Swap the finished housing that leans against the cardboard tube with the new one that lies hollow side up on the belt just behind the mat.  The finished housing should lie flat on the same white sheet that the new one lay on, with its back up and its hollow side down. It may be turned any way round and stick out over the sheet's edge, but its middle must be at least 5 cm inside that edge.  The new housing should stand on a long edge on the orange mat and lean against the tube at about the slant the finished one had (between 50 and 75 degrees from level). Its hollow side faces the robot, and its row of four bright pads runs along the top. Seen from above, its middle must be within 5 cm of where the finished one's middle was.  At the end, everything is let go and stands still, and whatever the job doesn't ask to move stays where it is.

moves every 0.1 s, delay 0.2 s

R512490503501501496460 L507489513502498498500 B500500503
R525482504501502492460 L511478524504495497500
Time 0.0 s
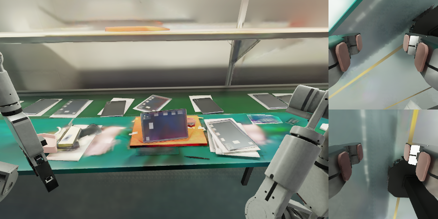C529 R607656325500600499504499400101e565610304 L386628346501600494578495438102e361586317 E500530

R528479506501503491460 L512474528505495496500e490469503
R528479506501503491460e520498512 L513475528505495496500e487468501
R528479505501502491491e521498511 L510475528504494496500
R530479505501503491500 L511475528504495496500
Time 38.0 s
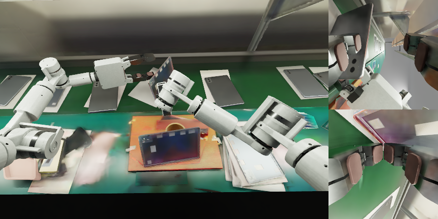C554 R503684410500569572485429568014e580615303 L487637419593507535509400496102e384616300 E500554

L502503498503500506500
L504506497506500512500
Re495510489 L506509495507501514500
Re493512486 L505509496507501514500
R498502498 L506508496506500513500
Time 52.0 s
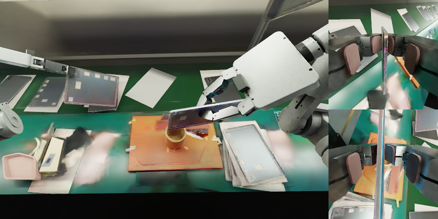C554 R533608323434575498481486597015e606605313 L400619386569563537570455445015e360604298 E500554

hold
hold
R495500505499500501500e502502499
R481503521499501505500e507510494
R470510540500503508500e512520487
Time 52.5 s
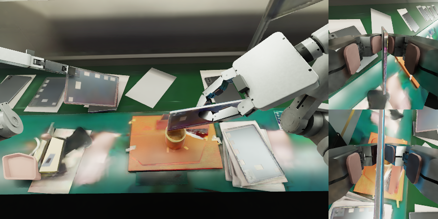C554 R533608323434575497481487597015e607606313 L400619386569563537570455445015e360604298 E500554

R469521554500505509500e515524483
R475530562501506508500e515524481
R485535556501507505500e513520483
R494528535500505502500e509512489
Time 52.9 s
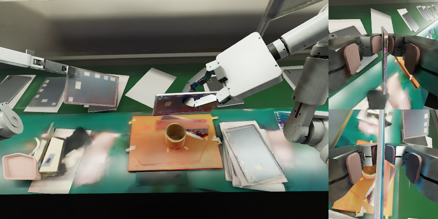C554 R520613343425566502487483598015e612612308 L400619386569563537570455445015e360604298 E500554

R499512513e504504496
R501503501
hold
hold
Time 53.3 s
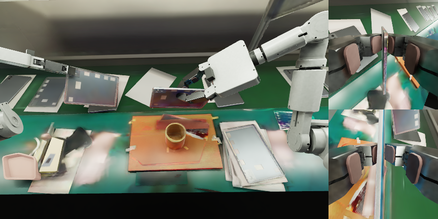C554 R517623355424564506493483598015e615618304 L400619386569563537570455445015e360604298 E500554

hold
R497500504e499499501
R488503514501502501500e496499501
R477506528502504501500e492500501
R469510541503505501500e488498503
R463518550504506500500e485498503
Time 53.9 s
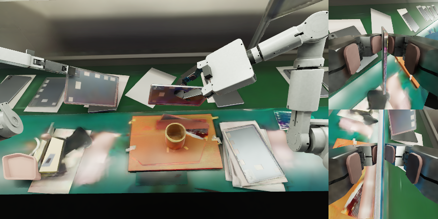C554 R514623360423563509496481598015e614617304 L400619387569563537570455445015e360604298 E500554

R461523558506508499500e482498503
R462529562508508497500e481498503
R464533564510508496500e480497503
R468536562511508494500e480497503
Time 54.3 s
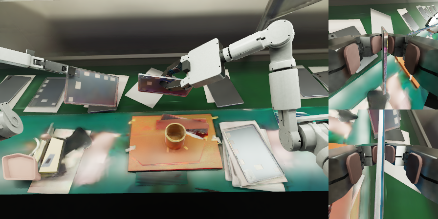C554 R498631384425562523507473596015e607617305 L400619386569563537570455445015e360604298 E500554

R473535560512507493500e480496503
R479534555513505492500e480496502
R484527550514504492500e482497501
R488523540513503492500e485497501
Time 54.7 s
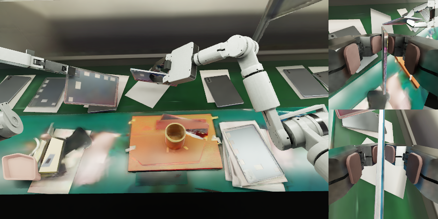C554 R486644409433562540515458590015e600616306 L400619386569563537570455445015e360604298 E500554

R491517532511502493500e488497500
R493509523509501495500e491498500
R496506512505501497500e495499500
R498503503e498499500
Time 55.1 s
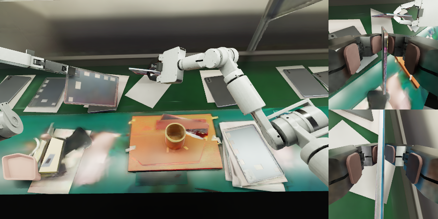C554 R480654429443559557513438577015e593615307 L400619386569563537570455445015e360604298 E500554

hold
hold
hold
hold
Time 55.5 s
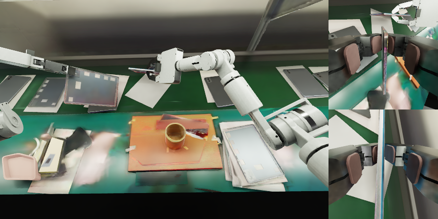C554 R479655431444558559512435575015e592614307 L400619386569563537570455445015e360603298 E500554

L511495498501503500500e501498502
L541483491503510501500e503495506
L576470478506519501500e507491510
L602464457507528501500e510488514
L614468430506534502500e512485517
L610474405504536502500e514485517
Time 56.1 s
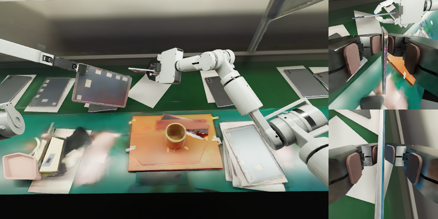C554 R479655431444558559512435575015e592614307 L424609379575561525557460429015e362601301 E500554

L593483390502536503500e515485516
L568494389500533504500e514485515
L541500406499526504500e511488511
L519501442499516503500e507493506
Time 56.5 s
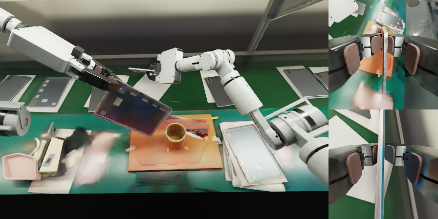C554 R479655431444558559512435575015e592614306 L468599339576563487514465407015e367595308 E500554

L506501478499506501500e503497503
L501500496
hold
hold
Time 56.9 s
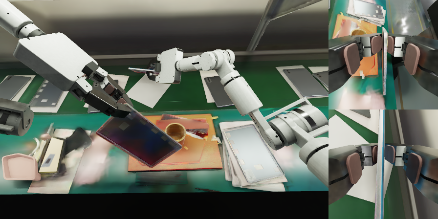C554 R479655431444558559512435575015e592614307 L476600318570566472496464407015e370592311 E500554

hold
R500502500 L506501501
R501504500 L512502502
R501504501 L514503501
R500504501 L513503500501500500500
R500505500e492503495 L513503500
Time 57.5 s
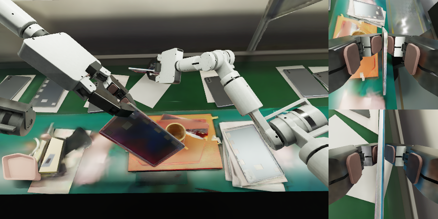C554 R479655432444558559512435575015e592615306 L479600319570565472496464407015e372592311 E500554

R500504500e491504494 L510502501
R499503499 L510502501
R500504500 L513503501501501500500
R500505500 L514503501e504497503
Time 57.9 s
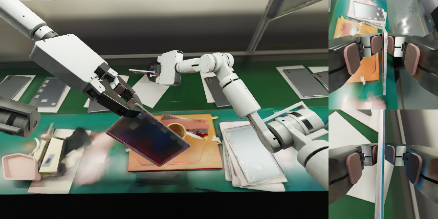C554 R479658431444558559512435575015e590616305 L484601319570566473496465406015e375593312 E500554

R500505500 L513502501e503496502
R500505500 L512503502
R500503500e493502496 L510503501
R500503499e492502495 L510502500
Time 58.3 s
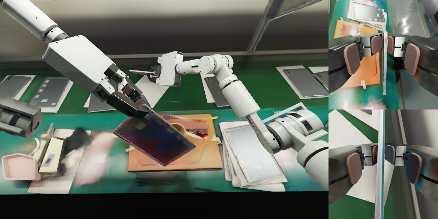C554 R480659432444558559512435575015e590617304 L490603320570566473496466406015e377593313 E500554

R499504499 L512503501
R500505500 L513503501501501500500
R500504500 L513503501
R500505500 L514502501
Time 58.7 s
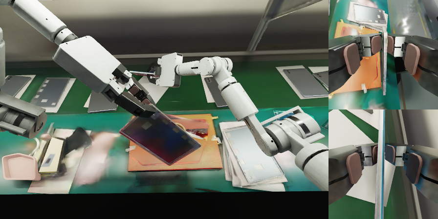C554 R480661432444558559512435575015e588618303 L495604321570566473496466406015e381593314 E500554

R500504500 L511502501
R500501498500500499516 L510502501
R500499498500500499516 L512503501501500500500e503497502
R500499498500500500505 L514503501e503497502
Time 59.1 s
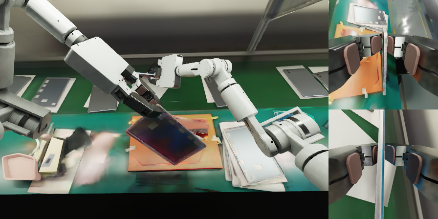C554 R480663432445558559512435575020e588618302 L500605321570566473495466406015e384593315 E500554

R501499498500500500505e496503495 L512503501
R501500498e496503495 L513503501
R500500498 L510502501501501500500
R500499498500500500521 L510502501
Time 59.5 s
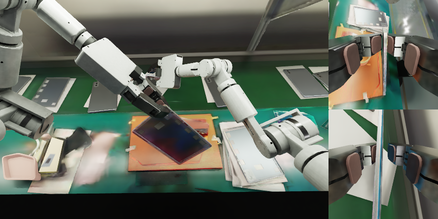C554 R480663431445559559512435575025e587619301 L506606322570566473495467406015e386592316 E500554

R500499498500500500518 L513503501
R500499497 L513503501
R500500497 L513503501
R500500498 L513503501
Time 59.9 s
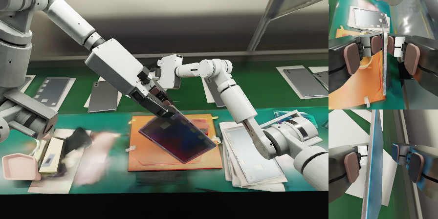C554 R479662430445559559511435575047e587620301 L511608323570567473495468405015e390592316 E500554

L510502500
R500499499500500500519 L510502501
R500499498500500500518 L512504502501500500500
R500499498 L514504501
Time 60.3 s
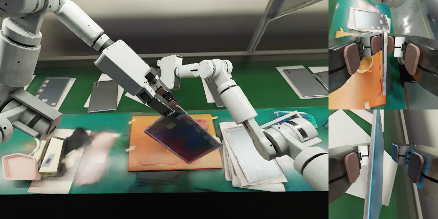C554 R479662429445558559511435575051e587620300 L516609323570567473495468405015e393592317 E500554

R501500498 L513504501
R501499498 L513503501
L510502500
R500500498500500500519 L510503501
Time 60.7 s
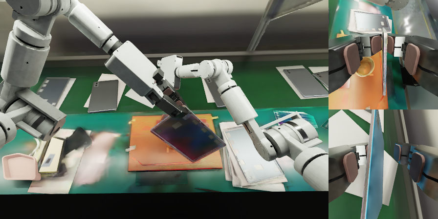C554 R479662428445558559512435575057e587621300 L521611324570567474495469405015e397592317 E500554

R500500498500500500517 L512504502
R500500498500500500505 L513504501
R501500498 L513504501
R500499498 L513504501
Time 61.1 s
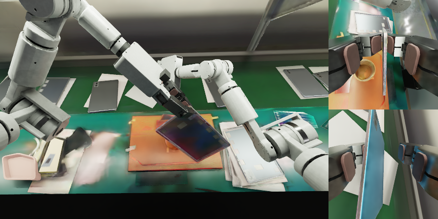C554 R479661427444558559512435575075e588621299 L526612325570567474495469405015e400592318 E500554

L510503501e502494502
R500499497500500500518 L504505501e497497501
R500499496500500500515e497504495 L500509502
R500501495500500500516e497504494 L496509501500500499500
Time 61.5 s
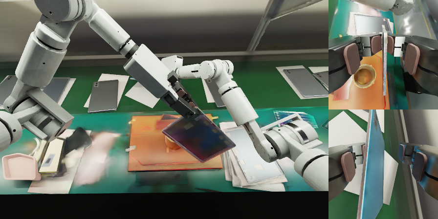C554 R479661427445558559512435575081e588622299 L531614325570567474494469405015e403592318 E500554

R500503495500500501512 L491509500
R499505494 L488507501500500498500
R499509492 L487504501
R500506496 L492503500
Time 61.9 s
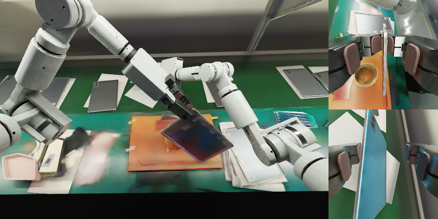C554 R479663424444558559512435575101e587624297 L529617326571566474494469405015e400594317 E500554

R500506497 L492503500499499499500
R499507496 L488504500499499498500e482508495
R499508496 L489504500e483506495
R500507497 L489505501500499498500
